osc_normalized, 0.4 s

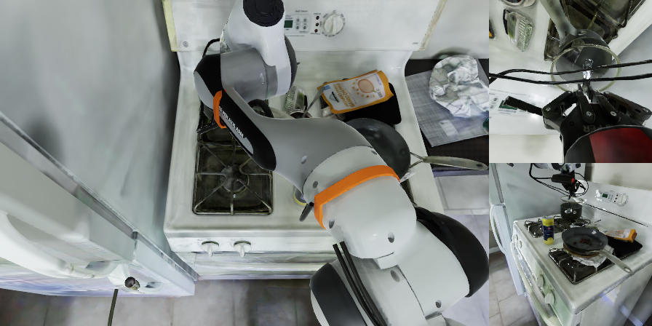R 794 336 200, 47 20 -86, -36 93 2, 16. Camera 192 325 833, 44 -3 -90, -6 -100 0

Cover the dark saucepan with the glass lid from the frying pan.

[0.002, 0.000, 0.000, 0.000, 0.000, 0.000, 1.00]
